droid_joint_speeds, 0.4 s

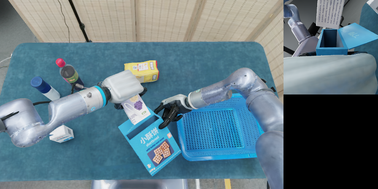R joints 89 -70 -20 -47 -155 64 179, 361 -66 216, -64 77 -6, 48 33 -81, 52, tips -14 90 122, -28 133 141, -30 78 90, -45 81 82, -56 79 62. L joints -85 -44 -12 -103 73 11 -12, 420 30 287, -22 -18 -96, 58 -81 2, 60, tips 12 85 126, 28 136 141, 27 77 85, 41 83 72, 57 79 64. Camera 229 -7 838, 36 0 -93, 2 -100 1

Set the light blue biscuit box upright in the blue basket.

[0.00, -0.01, 0.00, 0.01, 0.00, 0.00, 0.00, 0.97, 0.000, 0.000, 0.000, 0.000, 0.000, 0.000, 0.000, 0.000, 0.000, 0.000, 0.000, 0.000, 0.000, 0.000, 0.000, -0.17, -0.05, 0.19, -0.02, -0.30, 0.12, 0.22, 0.86, 0.000, 0.000, 0.000, 0.000, 0.000, 0.000, 0.000, 0.000, 0.000, 0.000, 0.000, 0.000, 0.000, 0.000, 0.000]
